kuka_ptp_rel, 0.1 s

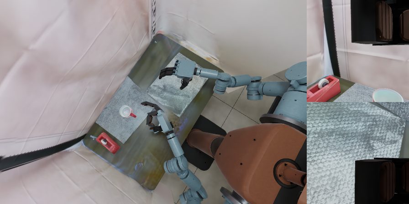R joints 111 -86 47 92 -30 -38 -123, 467 -186 161, -20 29 -94, -96 11 24, 128, tips -77 -48 122, -117 -192 103, -93 -205 98, -14 -82 62, 5 -92 52. L joints -86 -105 -70 112 -20 -34 -71, 473 111 236, 53 76 -37, 84 -47 26, 127, tips -79 53 119, -110 196 99, -84 207 96, -12 82 61, 8 91 53. Camera 439 97 1059, 8 -11 -99, -84 -55 0

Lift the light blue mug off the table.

R: GRIP(130.2)
L: PTP_REL {A1 -0.04, A2 0.04, A3 0.03, A4 0.11, A5 -0.10, A6 -0.29, A7 0.00}
L: GRIP(129.3)
